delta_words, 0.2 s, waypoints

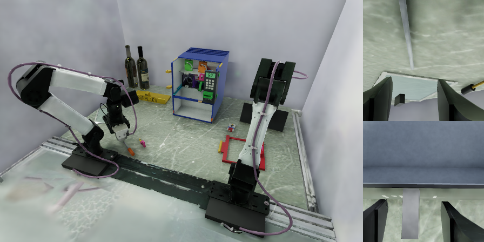R 421 531 842, 29 75 59, 89 1 -45, 44. L -327 568 767, -17 97 19, -82 -2 -58, 38. Camera 627, 0 58 82, 100 0 0

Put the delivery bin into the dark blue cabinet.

R left 1 down 6 tipnear 1 close 1
